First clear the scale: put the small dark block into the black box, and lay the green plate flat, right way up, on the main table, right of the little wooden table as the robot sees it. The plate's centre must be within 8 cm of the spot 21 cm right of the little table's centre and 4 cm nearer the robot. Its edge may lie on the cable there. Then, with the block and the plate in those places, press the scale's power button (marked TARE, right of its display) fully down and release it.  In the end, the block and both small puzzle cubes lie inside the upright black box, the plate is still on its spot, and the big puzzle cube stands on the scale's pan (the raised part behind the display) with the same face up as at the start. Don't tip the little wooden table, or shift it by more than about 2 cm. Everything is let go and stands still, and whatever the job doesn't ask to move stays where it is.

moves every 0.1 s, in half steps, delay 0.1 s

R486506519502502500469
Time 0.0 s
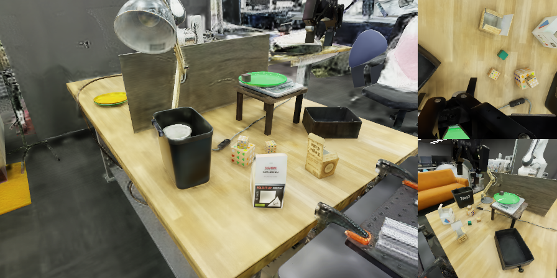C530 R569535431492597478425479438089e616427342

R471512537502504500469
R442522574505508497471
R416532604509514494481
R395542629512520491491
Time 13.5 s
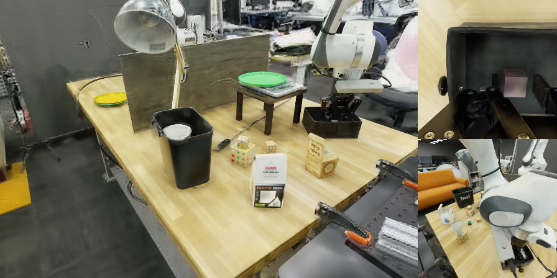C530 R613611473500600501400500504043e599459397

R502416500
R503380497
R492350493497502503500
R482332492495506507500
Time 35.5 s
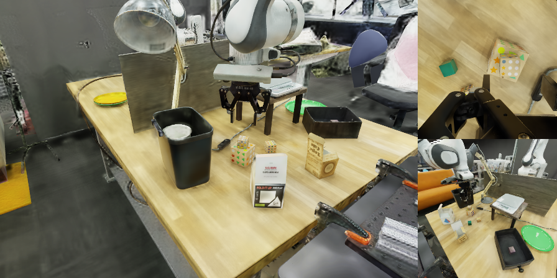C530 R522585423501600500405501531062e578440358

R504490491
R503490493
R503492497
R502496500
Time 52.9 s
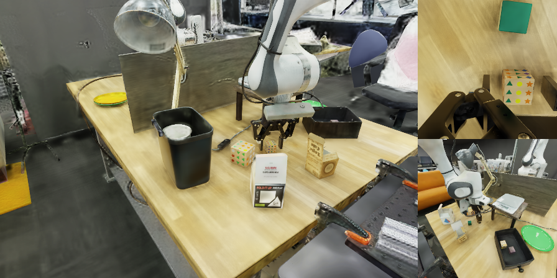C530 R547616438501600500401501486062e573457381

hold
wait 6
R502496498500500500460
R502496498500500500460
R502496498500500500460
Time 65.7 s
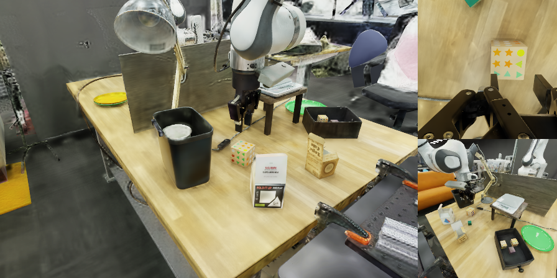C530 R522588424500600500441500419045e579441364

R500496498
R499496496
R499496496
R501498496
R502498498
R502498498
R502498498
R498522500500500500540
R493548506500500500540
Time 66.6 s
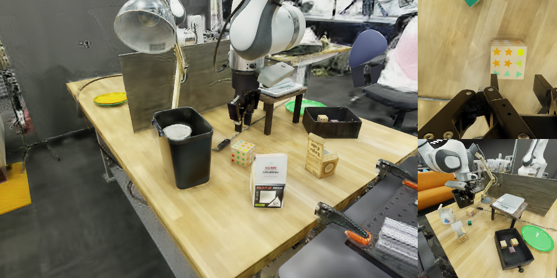C530 R522588424500600501441500419047e579442364

R495582505500500500540
R495612505500500500532
R493618504498500500523
R488614503498500500514
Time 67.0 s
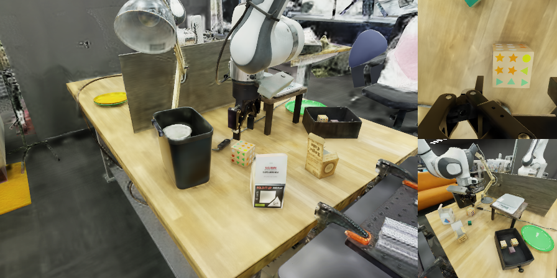C530 R523597424501600502441502419079e575446367

R492590500497500503505
R497570497
R498544498
R496524501
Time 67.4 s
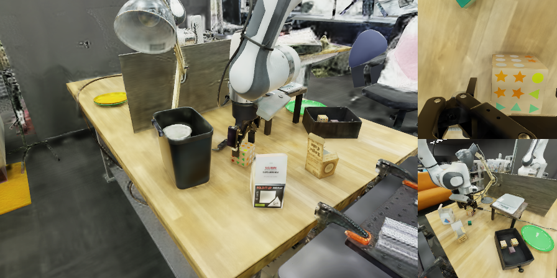C530 R523610423502600502442503419089e569453371

R492510502
R492506502
R492506500
R496506501
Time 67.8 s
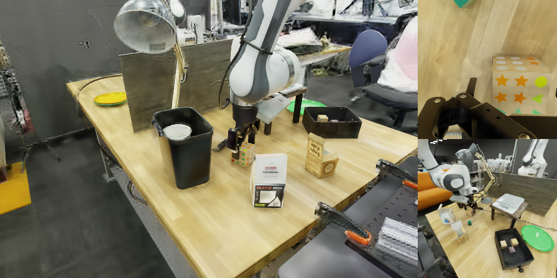C530 R523611423501600502441502419089e568454373

R498506500
R500506500
hold
hold
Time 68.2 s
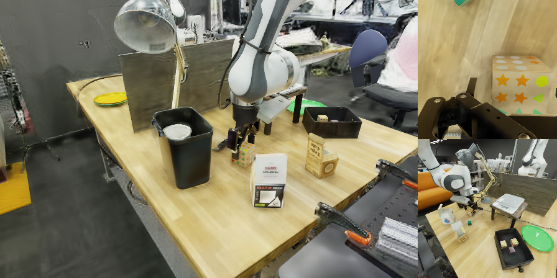C530 R523612423500600500441500419089e569455374

hold
hold
hold
R500498500502502500460
R500498500502502500460
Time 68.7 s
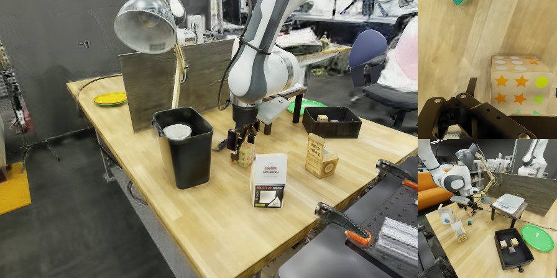C530 R523612423500600500441500419088e568455374

R500498500500502500460
R502498500500502498460
R502498500500500498460
R502498500500500498460
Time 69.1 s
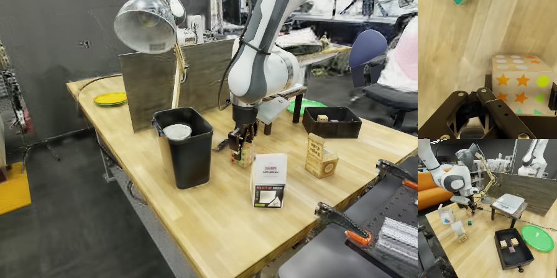C530 R522612423499600500441500419057e568455374

R502498500500500498460
R502498500500500498460
R502498500500500498460
hold
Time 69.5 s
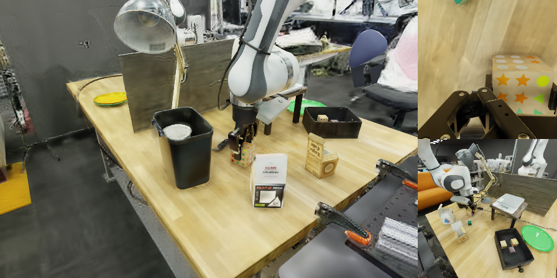C530 R522612423499600501441500419056e568455374

hold
hold
hold
R502476498
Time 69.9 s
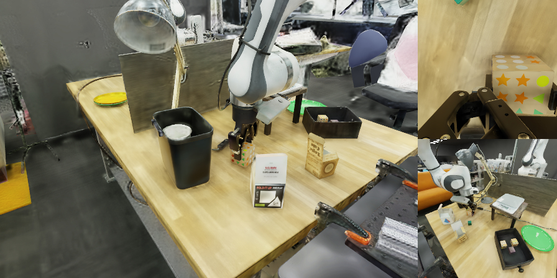C530 R522612423500600501441500419056e568455374

R502454498
R500408498
R502366498
R503330497
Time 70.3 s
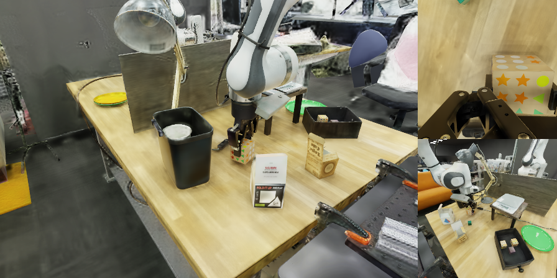C530 R522609424500600500441500419056e569454372

R511310494
R524306505
R534312517
R548334551
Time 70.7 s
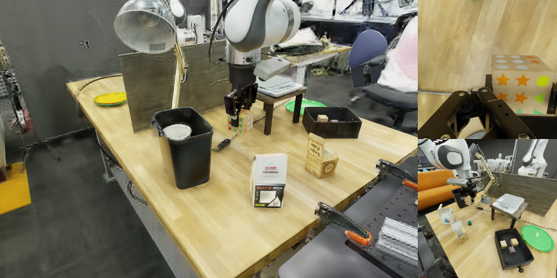C530 R520582427500600499441500419056e581440363

R556356580
R562396615
R564430644
R566466662502494500490
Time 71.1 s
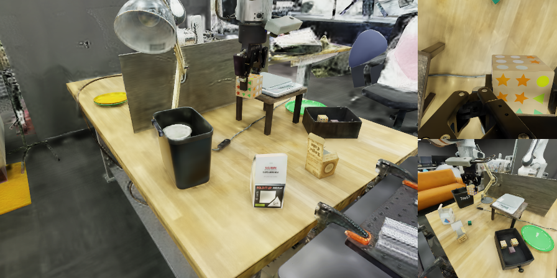C530 R527560438499600500439499421056e591434358

R562492671502494498490
R556510674
R549520678
R543524679
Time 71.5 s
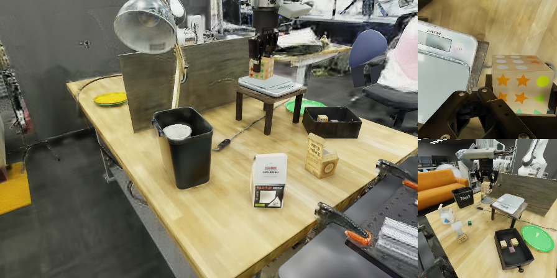C530 R539555461500600501439501421056e591437366

R544524681498494502490
R537528668498494502490
R533532652498494502490
R519548615
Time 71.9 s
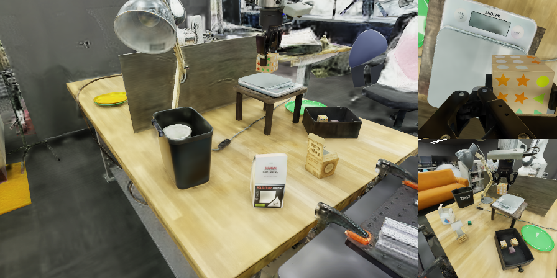C530 R548557484501600501439501421056e587446379

R506562583498494502490
R497562550498494502490
R490556531499494504490
R490544521501496504490
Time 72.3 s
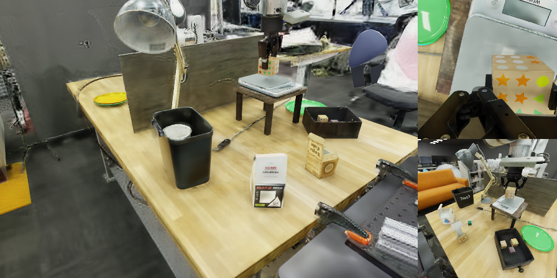C530 R551564494502600500440501420056e585455387

R492536518501496506490
R494524518503496505490
R494518518504496507490
R494512520504496507490
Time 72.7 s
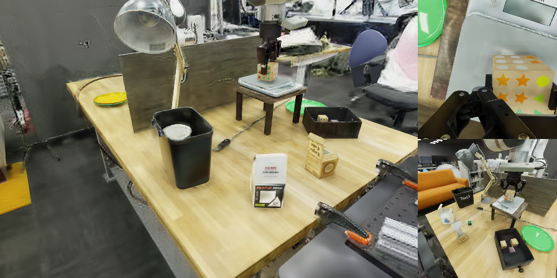C530 R550568494503600499440501420056e584458389

R494512518504496507490
R494512518504496507490
R496512517503496505490
R497512515503496505490
R499508513
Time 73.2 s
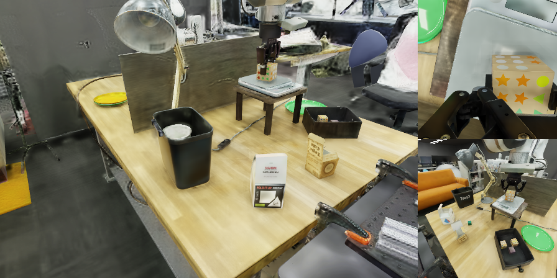C530 R550568495501600500441500420056e584458390

R497504507
hold
hold
hold
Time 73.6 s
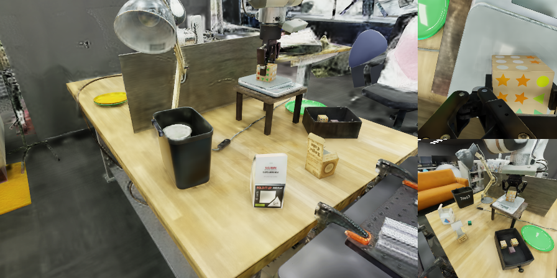C530 R550569497500600501441500419056e585459391

hold
hold
hold
R502500500500502498533
R502500500500502498533
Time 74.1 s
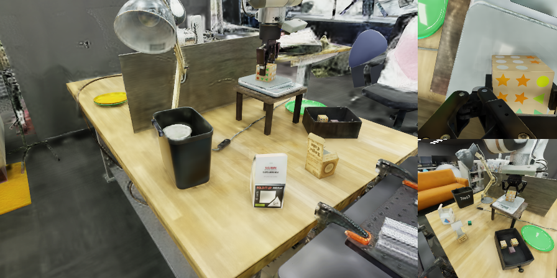C530 R549569497499600501442500419056e585459391

R502500500500502498533
R502500498500502498525
R503500497500502498516
R503500497500502498507
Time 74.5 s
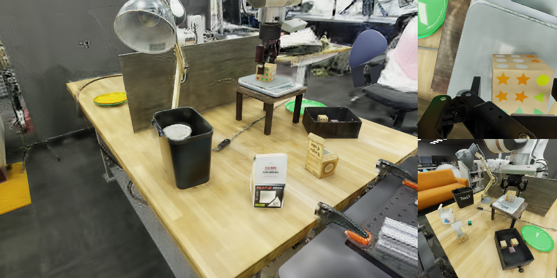C530 R549569497499600501442500419082e585459391

hold
hold
hold
hold
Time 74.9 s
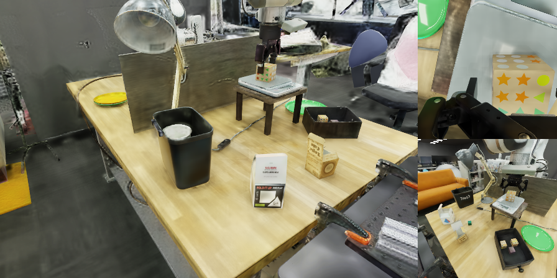C530 R550569497499600501441500419089e585459390

R501502496
R501502496
R502502498
R503480497
R503456497
R507414492
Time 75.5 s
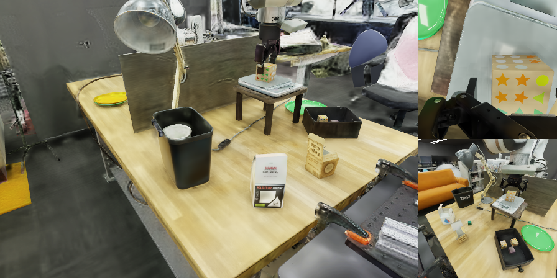C530 R550569497500600501441501419089e584458390

R509376486
R525370466
R539378446
R544412439
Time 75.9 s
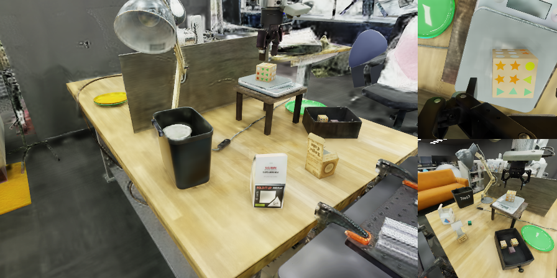C530 R551555496500600501441501420089e586454387

R543444435
R530472448
R518488461
R511496473
